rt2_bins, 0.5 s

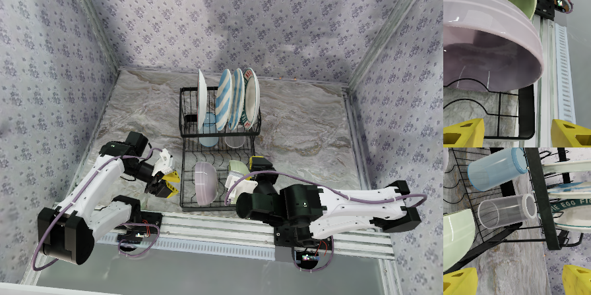R 123 -86 268, 83 35 -43, 51 -18 84, 55. L 95 146 148, -12 -84 -54, -93 -10 36, 42. Camera -195 -22 947, 49 3 -87, 9 -100 1

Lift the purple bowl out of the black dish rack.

0 104 140 127 97 121 159 107 126 127 128 128 127 126 140
